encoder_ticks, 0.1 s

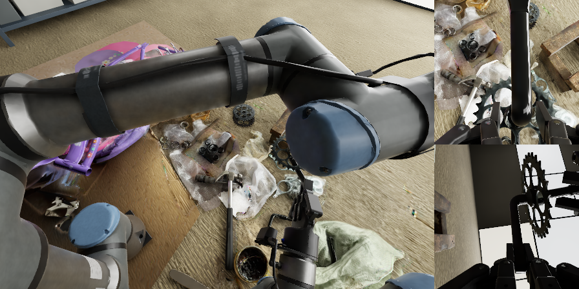R joints -23 -119 -146 94 52 -92, 445 -28 295, 88 46 13, -7 -15 99, 13. L joints -118 -96 -82 -91 120 -93, 478 51 387, 25 43 -87, 90 -44 4, 40. Camera 135 -7 779, 40 39 -83, 71 -71 1
1784,696,391,3122,2634,1004,13,710,959,1114,1015,3412,994,40

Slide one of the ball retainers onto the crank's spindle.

1784,696,391,3122,2634,1004,0,725,965,1201,932,3396,1011,40
